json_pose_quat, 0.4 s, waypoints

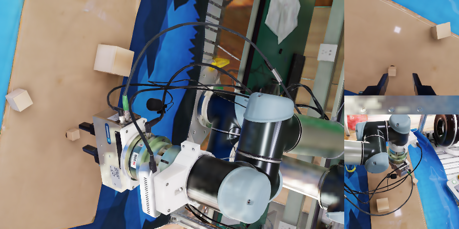R 575 74 99, 0 0 -100, 36 -93 0, 43. Camera 1072 -73 656, -81 10 -58, -59 -17 79
{"arm": {"position": [0.575, 0.074, 0.099], "rotation": [0.001, 0.983, 0.181, -0.003], "gripper": 0.043}}

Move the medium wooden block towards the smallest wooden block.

{"arm": {"position": [0.672, 0.023, 0.097], "rotation": [0.002, 0.958, 0.288, -0.001], "gripper": 0.060}}
